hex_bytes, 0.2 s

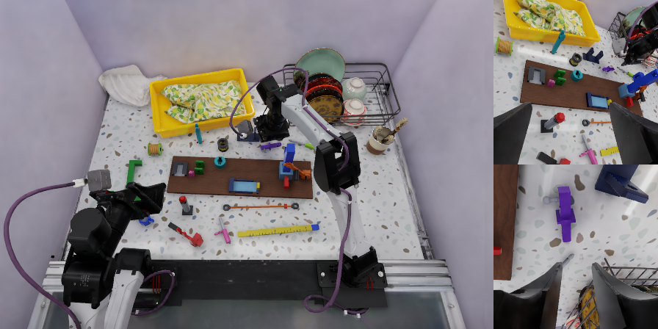R 110 891 618, -13 98 14, -30 -17 94, 32. L -248 709 327, 19 19 96, 88 -47 -8, 85. Camera 966, 0 87 49, 100 -1 0

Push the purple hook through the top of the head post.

7DF7E083F82B7F9814A07800800800800800800000
